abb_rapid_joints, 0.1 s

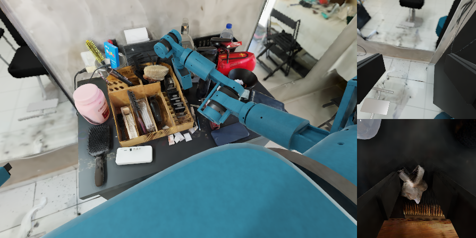R joints 156 -92 57 42 18 -108 -58, 605 -406 15, -1 -21 -98, -98 18 -3, 40. L joints -111 -38 165 -123 18 68 -87, 544 420 43, 77 -1 -64, -1 -100 1, 72. Torso joints 416. Base. Head -30 54. Camera 53 -31 649, 50 -31 -81, -50 -87 2
T_ROB_R: MoveAbsJ [155.8,-92.4,56.5,42.4,18.5,-108.0,-58.0], vmax, fine, tool0;
T_ROB_R: g_MoveTo 40.4;
T_ROB_L: MoveAbsJ [-111.3,-38.3,165.4,-123.0,18.2,68.0,-87.5], vmax, fine, tool0;
T_ROB_L: g_MoveTo 72.0;
Set_torso [415.6];
Set_base [0.0,0.0,0.0];
Set_head [-30.0,53.9];

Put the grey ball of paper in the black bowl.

T_ROB_R: g_MoveTo 33.8;
Set_head [-29.9,53.7];
